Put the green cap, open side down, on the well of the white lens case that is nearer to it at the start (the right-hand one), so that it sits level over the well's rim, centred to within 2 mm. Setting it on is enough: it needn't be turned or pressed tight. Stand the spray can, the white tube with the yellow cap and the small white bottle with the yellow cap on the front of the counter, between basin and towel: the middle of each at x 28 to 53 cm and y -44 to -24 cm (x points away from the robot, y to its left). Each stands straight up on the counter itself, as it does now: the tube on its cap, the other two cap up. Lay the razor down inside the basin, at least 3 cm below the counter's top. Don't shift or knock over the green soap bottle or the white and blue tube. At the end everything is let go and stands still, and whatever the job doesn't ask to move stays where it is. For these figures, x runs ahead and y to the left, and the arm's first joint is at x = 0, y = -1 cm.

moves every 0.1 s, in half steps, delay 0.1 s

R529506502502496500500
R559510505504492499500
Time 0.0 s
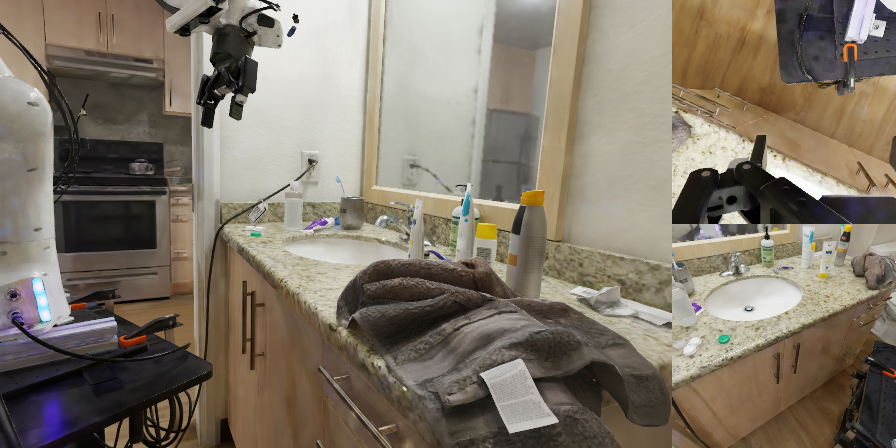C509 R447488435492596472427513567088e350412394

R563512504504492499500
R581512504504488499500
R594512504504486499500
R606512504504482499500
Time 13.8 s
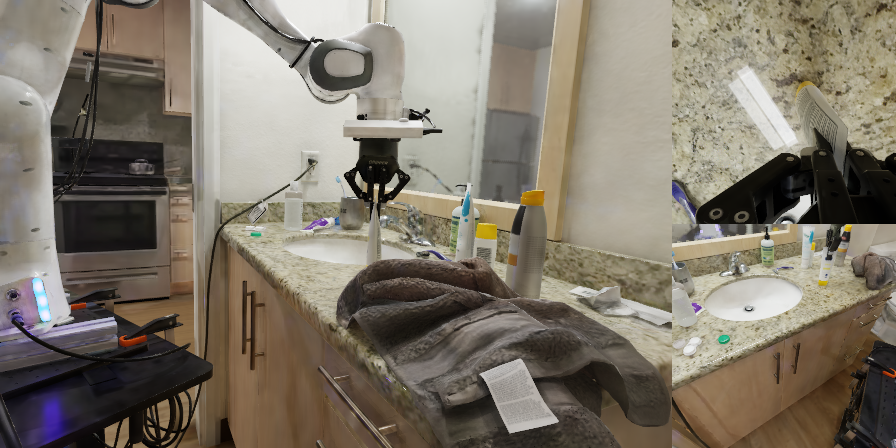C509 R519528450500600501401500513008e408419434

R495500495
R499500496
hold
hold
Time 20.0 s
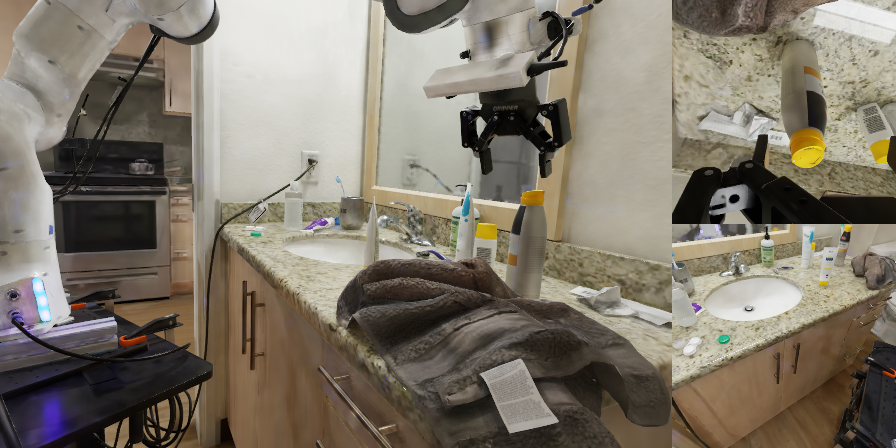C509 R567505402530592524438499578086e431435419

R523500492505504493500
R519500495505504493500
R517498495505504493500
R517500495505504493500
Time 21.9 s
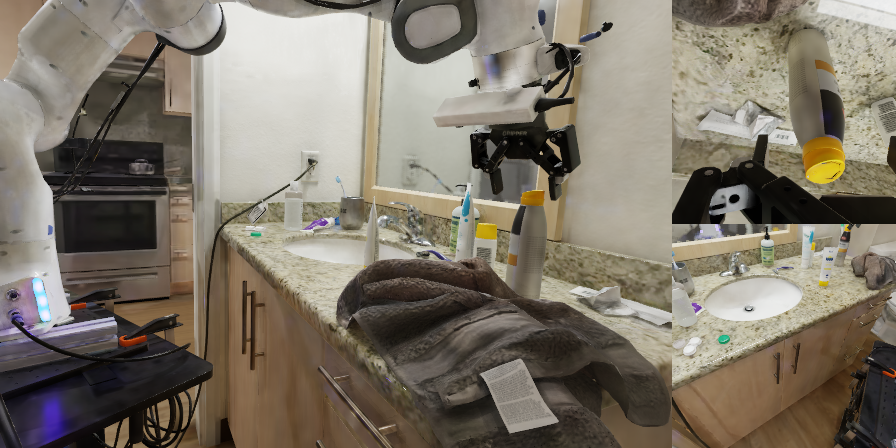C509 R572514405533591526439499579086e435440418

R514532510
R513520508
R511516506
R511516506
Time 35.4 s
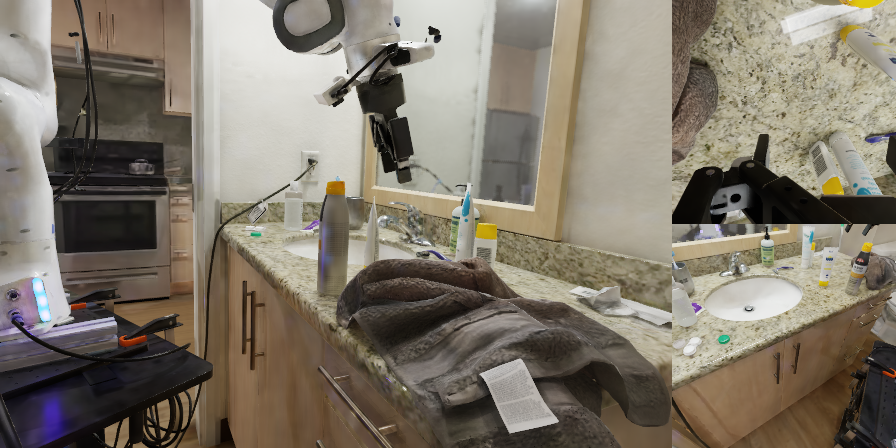C509 R528509425526595519487483598085e397412419

R601524499511540517500
R597522497510538515500
R600524495512538514500
R605526496512538514500
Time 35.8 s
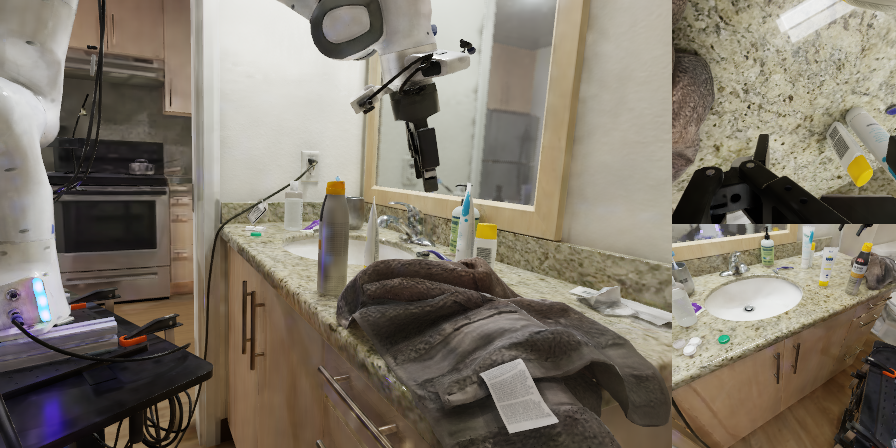C509 R541511426524595520505478597085e410418422

R603526496512538514500
R604526508512540514500
R605528522514540512500
R585524525512532510500
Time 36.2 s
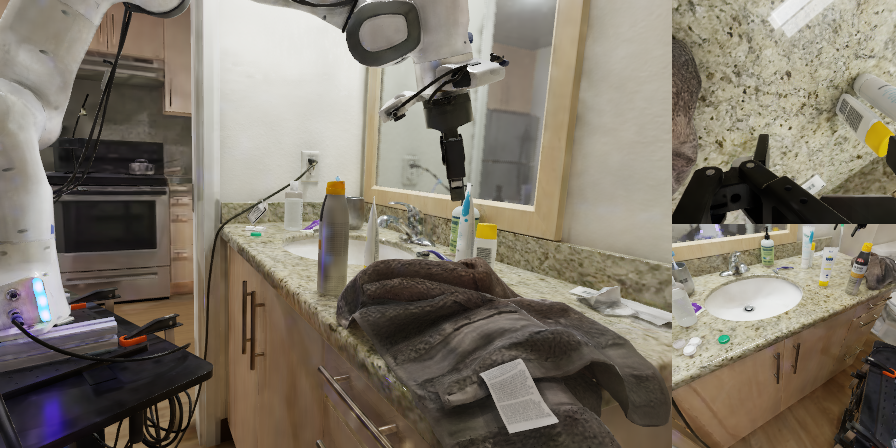C509 R554514426523595522522473594085e421426424

R573526539512530510500
R560524548512528510500
R552520551511526508500
R543518546509524509500
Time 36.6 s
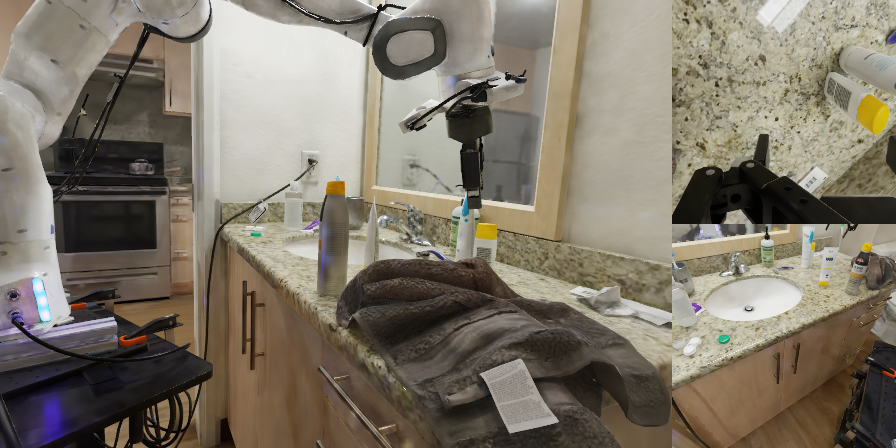C509 R563517432523594523534470589085e430434427

R531514532507518507500
R526516524507516507500
R523516521507514505500
R519516519507514507500
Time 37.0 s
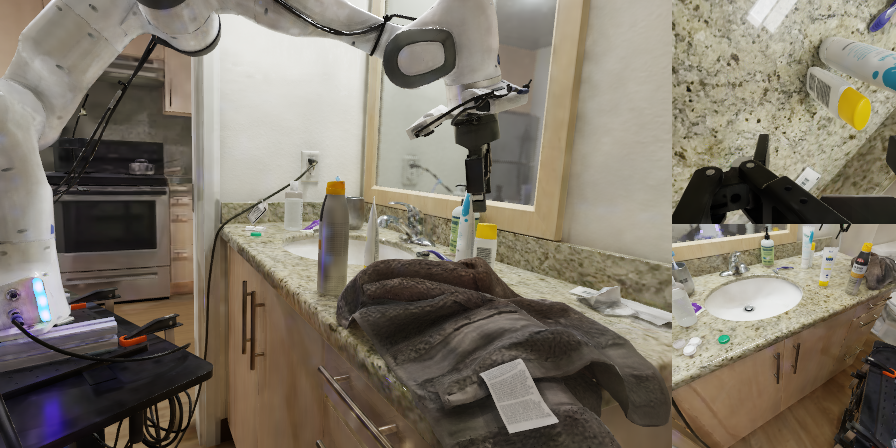C509 R568519438524594524540468586085e434440428

R517516518505514507500
R517516516505512505500
R514516514505512505500
R514516514505512505500
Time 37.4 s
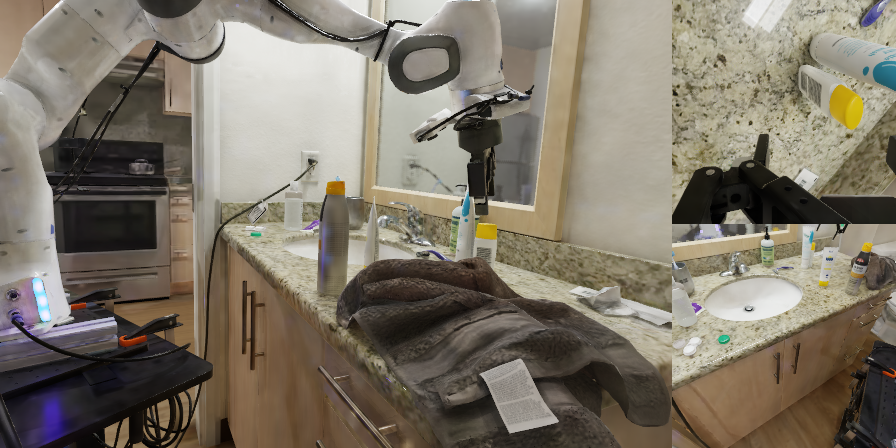C509 R571520440524594525543467584085e435442429

R512514512505512505500
R509512509505510505500
R505510505505508505500
R503508504505508505500
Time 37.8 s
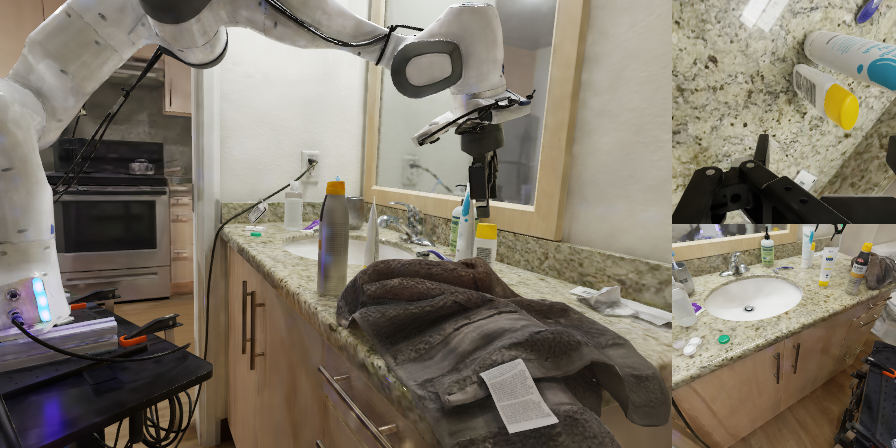C509 R572521441524594525544466583085e437444429

R500506502505508505500
R500506500503508506500
R500506500503506506500
R502504498
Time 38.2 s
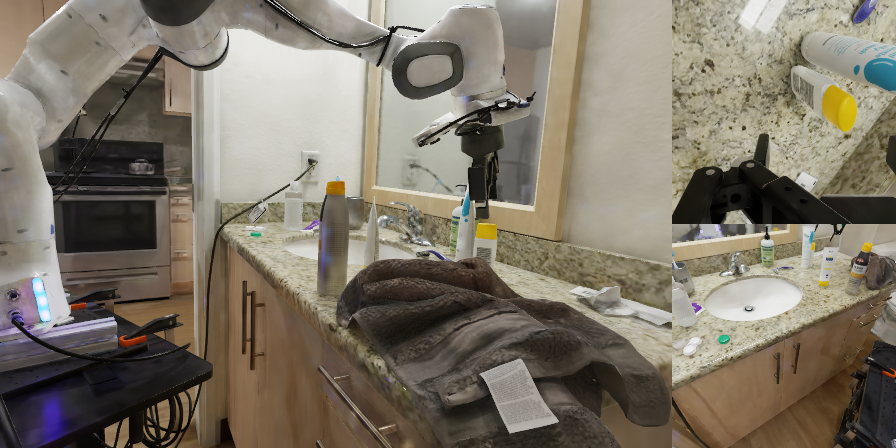C509 R572522442524594526547466581085e437445429

R501502496
R501502496
hold
hold
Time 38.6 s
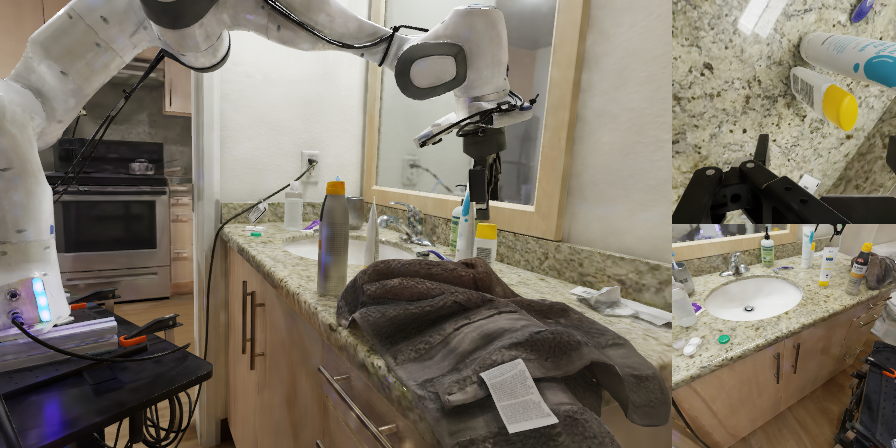C509 R573522442523594527549465580085e438446428

hold
hold
hold
hold
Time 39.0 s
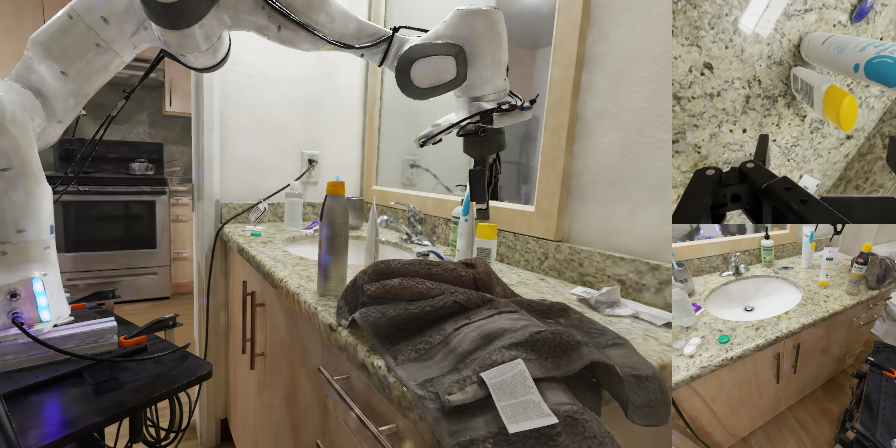C509 R572522442523594526548466581085e438446428

hold
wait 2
R503524508500496500500
R508544515
R513558518500492498500
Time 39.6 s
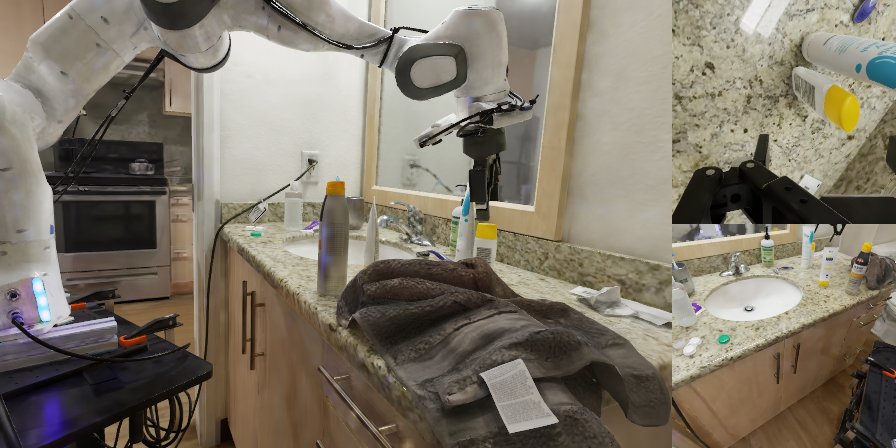C509 R572523442522594526548466581085e438446428

R517550516500492498500
R522544511499494494500
R525534506499496494500
R525528504501496492500
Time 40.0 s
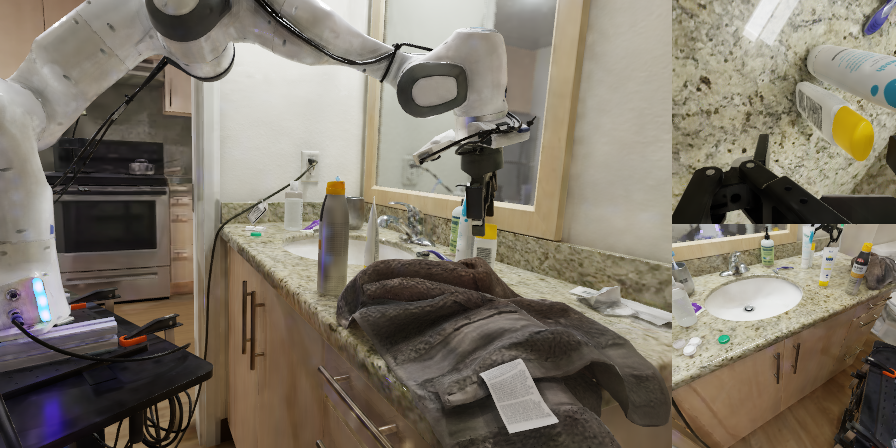C509 R572531445520595526548468582085e440450429

R525526504501496492500
R523522505501496492500
R523520505501496494500
R521520505501496494500
